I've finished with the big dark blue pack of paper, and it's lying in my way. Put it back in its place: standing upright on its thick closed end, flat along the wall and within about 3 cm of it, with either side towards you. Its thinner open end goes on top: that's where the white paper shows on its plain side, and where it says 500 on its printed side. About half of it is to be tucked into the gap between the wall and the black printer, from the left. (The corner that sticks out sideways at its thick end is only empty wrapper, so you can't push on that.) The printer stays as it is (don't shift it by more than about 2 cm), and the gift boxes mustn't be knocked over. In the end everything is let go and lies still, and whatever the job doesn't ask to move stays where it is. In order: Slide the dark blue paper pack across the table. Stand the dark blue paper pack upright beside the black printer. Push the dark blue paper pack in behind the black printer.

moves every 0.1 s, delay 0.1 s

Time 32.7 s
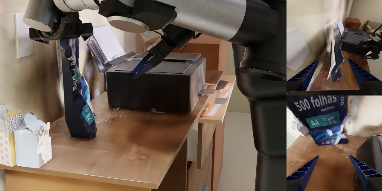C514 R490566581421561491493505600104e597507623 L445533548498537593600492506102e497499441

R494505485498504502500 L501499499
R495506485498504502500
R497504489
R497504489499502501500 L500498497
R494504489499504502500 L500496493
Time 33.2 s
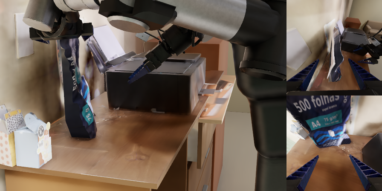C514 R487569577419559495500507600104e590521624 L445533547498537593600492506102e497499441

R494506485498503502500 L500496492
R494506486498503501500 L501496492
R494506486498504501500 L501496492
R494505486498504502500 L500496492
R495506486498504502500 L501497492
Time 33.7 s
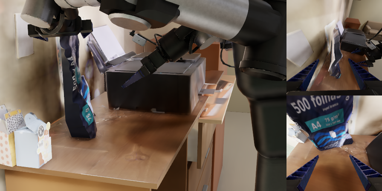C514 R484572571417556501508510599104e581534620 L445530543498537593600492506102e498497438

R496505489 L501498494
R496504489499502501500 L501498494
R494504489499504501500 L501497492
R494507487498504501500 L500496490
R493506487499504502500 L500496490
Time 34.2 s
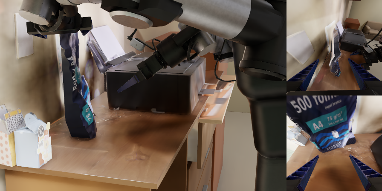C514 R481574566416555505513512598104e574543616 L445528540498537593600492506102e498496435

R494507488499504501500 L500496491
R494507487498503501500 L500496491
R493506488498504502500 L501496491
R495505490499503501500 L501497492
R495505490499503501500 L501497493
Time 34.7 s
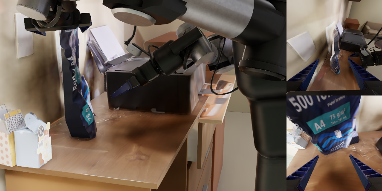C514 R478577559415552509520515597104e566552608 L445525536498537593600492506102e500495432

R494505490499504501500 L502497492
R494507487499503501500 L502495491
R493506487499504502500 L502495492
R494507488499504501500 L502495492
R494507487498503501500 L502496492
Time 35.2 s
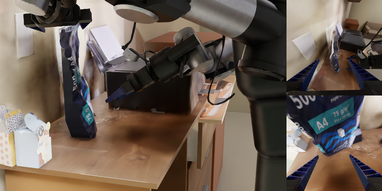C514 R475580555415550514526517595104e561556601 L446523532498537593600492506102e501494429

R493506489498504501500 L502496492
R494506491499503501500 L502497493
R495504491499503501500 L502497494
R496504491499503501500 L502497494
R495504491 L502496495
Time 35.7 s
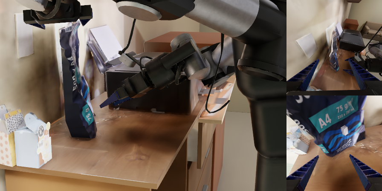C514 R472583550415549518531519593104e557560594 L447521529498537593600492506102e502492427

R496504493500502501500 L502497495
R496503494499502501500 L502498496
R497503493499502501500 L502498496
R497502494 L502498496
R497503494499501500500 L501498496
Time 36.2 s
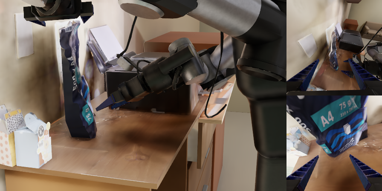C514 R470584546415548521534521592104e555563589 L448518527498537593600492506102e503491425

R497502496499502500500e501507490 L501499497
R498501496e501508489 L501499497
R499503497499502501500 L501499497
R498503498 L501500497
R498504495 L501500497
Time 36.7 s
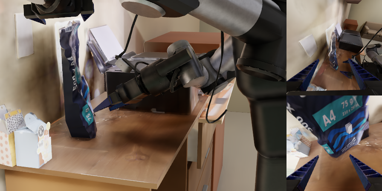C514 R469585545415547523536522591104e554565585 L448517526498537593600492506102e504491424

R498502495500501500500 L501499497
R498502495 L501499497
R498502496499502501500 L501499497
R498502496e503508490 L502499497
R498502495e503508490 L502499497
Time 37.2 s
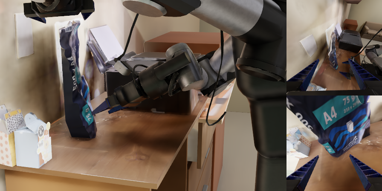C514 R468586543415547525538522590104e553566582 L449516525498537593600492506102e504491423

R499502497 L501500498
R499501498
hold
hold
hold
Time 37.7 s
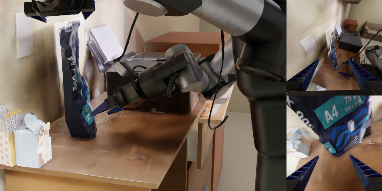C514 R467587542415547525538522590104e554567580 L449516524498537593600492506102e505490423

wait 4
R494501500
R488502500499501500500
R485502501
R485502501
R488502501
R488502502
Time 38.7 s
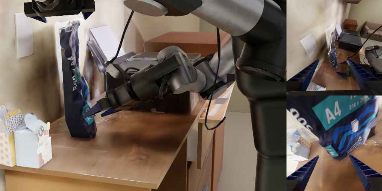C514 R462588542415547525539523589104e552567579 L449516524498537593600492506102e505490423

R487501504
R486501506
R489500505
R493500509500502500500
R494499513
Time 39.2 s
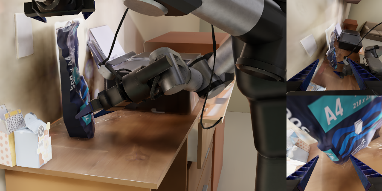C514 R456589544416547525539524589104e551565579 L449516524498537593600492506102e505490423

R494499516500502500500
R494498516501502500500
R494499514501502500500
R494498514500503501500
R494498516500504501500
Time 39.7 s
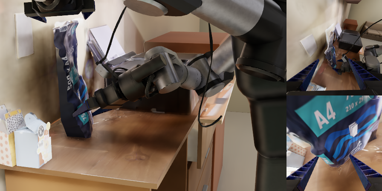C514 R453590550416547528543524587104e551564581 L449516524498537593600492506102e505490423

R495499518500504500500
R495499518501504500500
R494498518501504500500
R494498517500504500500
R495498516500503501500
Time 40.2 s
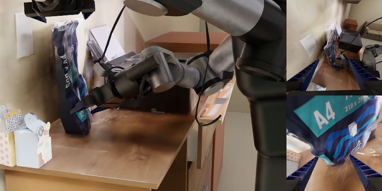C514 R451590556418548532547524585104e551564582 L449516524498537593600492506102e505490423

R496498516501503501500
R495498516501504500500
R495499518500504500500
R495499518500504500500
R495499518500504500500
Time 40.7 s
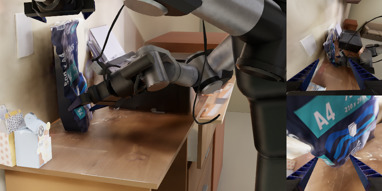C514 R449590564420547537552524582104e550562583 L449516524498537593600492506102e505490423

R495499518500504500500
R495498516501504500500
R495498515501504500500
R495498516500504500500
R495499517500504501500
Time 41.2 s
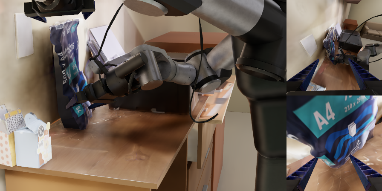C514 R447590570422547541556523580104e549561584 L449516524498537593600492506102e505490423

R495499518500504501500
R496499518501504500500
R496498518501504500500
R496498516500503500500
R497498516500503500500
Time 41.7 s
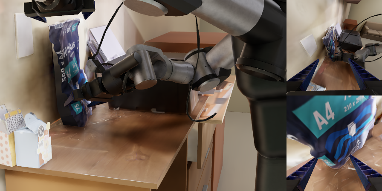C514 R444590577424547545560524576104e549560585 L449516524498537593600492506102e505490423

R498498517500504500500
R498498518501504500500
R497498519501504500500
R497498519500504500500
R498498519500504500500
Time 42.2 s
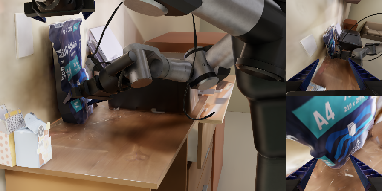C514 R443590584427547549564523573104e548559586 L449516524498537593600492506102e505490423

R498498515500504500500
R500498515
R502498516
R503498518
R503499517501502501500
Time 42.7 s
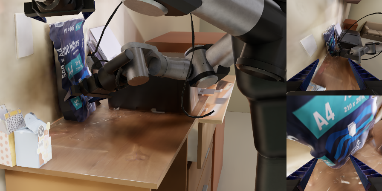C514 R443589592429548551567524571104e549558588 L449516524498537593600492506102e505490423

R503499517
R503499518
R503499513
R503499511
R504499513
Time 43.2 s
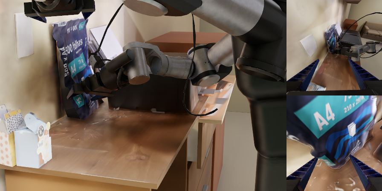C514 R444589597429547552567524570104e552558592 L449516524498537593600492506102e505490423

R505499517
R505499518
R505499516
R504499514
R504499514
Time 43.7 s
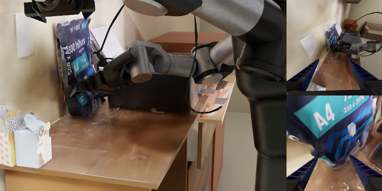C514 R446589605429547553567524570104e555557595 L449516524498537593600492506102e505490423

R504499515
R505499515
R504495502
R503490490
R510482482
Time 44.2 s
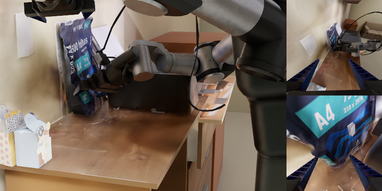C514 R448589608430547553568523569104e557557598 L449516524498537593600492506102e505490423

R517476479
R524473478
R529472478
R529470477
R529470477
